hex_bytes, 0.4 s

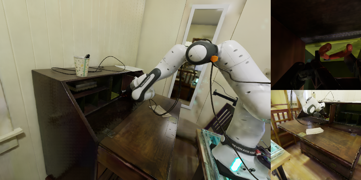R -61 367 909, -54 66 52, -69 1 -72, 48. Camera 427, 5 32 95, 99 -16 0

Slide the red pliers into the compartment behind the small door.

70E843A1F84677A83AE94
